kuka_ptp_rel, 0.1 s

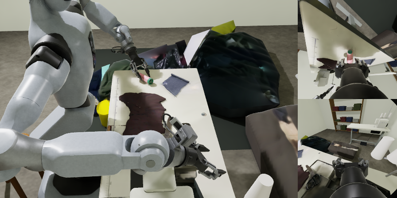R joints -108 8 76 97 72 -35 -27, 537 -457 213, 74 29 -60, 36 -93 -1, 90. L joints 149 -13 -78 -113 132 4 -30, 333 281 22, 45 -62 -64, 81 58 0, 55. Camera 305 -954 894, 3 77 -64, 100 -4 0

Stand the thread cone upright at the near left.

L: PTP_REL {A1 0.04, A2 0.29, A3 0.26, A4 0.23, A5 -0.06, A6 0.28, A7 0.23}
L: GRIP(53.5)
